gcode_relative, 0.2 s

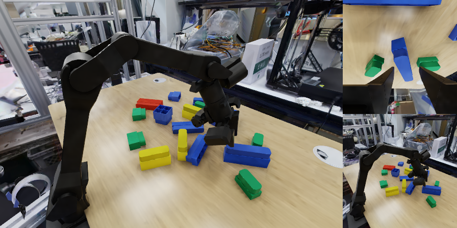R 450 -109 85, 30 -36 -88, 87 49 9, 44. Camera 110 -314 414, 44 71 -55, 84 -55 -4

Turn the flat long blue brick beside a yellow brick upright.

G91 G1 X-8.9 Y20.5 Z0.3 A7.8 B-1.0 C-16.9 S45.3
